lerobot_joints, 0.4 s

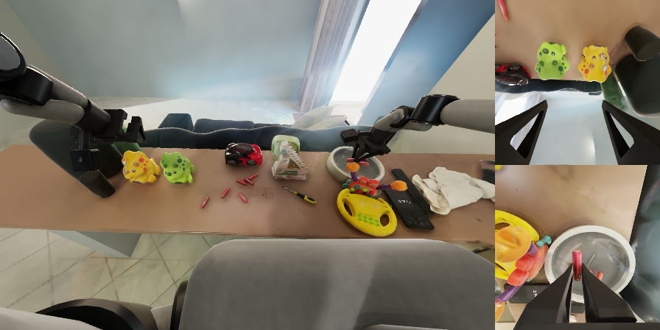R joints -66 70 -69 -90 9 9 -68, 480 -347 85, 0 15 -99, 100 -4 0, 13. L joints -93 91 -81 -105 -75 -54 -10, 408 387 228, 46 2 -89, -3 100 1, 90. Torso joints 709. Base. Camera 64 61 491, 69 -1 -73, 0 -100 0
{"right_j1.pos": -66.3, "right_j2.pos": 70.0, "right_j3.pos": -69.1, "right_j4.pos": -90.1, "right_j5.pos": 8.9, "right_j6.pos": 8.5, "right_j7.pos": -67.5, "right_grip.pos": 15, "left_j1.pos": -92.5, "left_j2.pos": 91.1, "left_j3.pos": -81.5, "left_j4.pos": -105.3, "left_j5.pos": -75.1, "left_j6.pos": -53.6, "left_j7.pos": -10.0, "left_grip.pos": 100, "t1.pos": 708.9, "forward.pos": 0.0, "left.pos": 0.0, "turn_left.pos": 0.0}

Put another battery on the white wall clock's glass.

{"right_j1.pos": -63.5, "right_j2.pos": 71.2, "right_j3.pos": -67.4, "right_j4.pos": -84.9, "right_j5.pos": 10.6, "right_j6.pos": 7.7, "right_j7.pos": -66.4, "right_grip.pos": 0, "left_j1.pos": -92.5, "left_j2.pos": 91.1, "left_j3.pos": -81.5, "left_j4.pos": -105.3, "left_j5.pos": -75.1, "left_j6.pos": -53.6, "left_j7.pos": -10.0, "left_grip.pos": 100, "t1.pos": 708.9, "forward.pos": 0.0, "left.pos": 0.0, "turn_left.pos": 0.0}
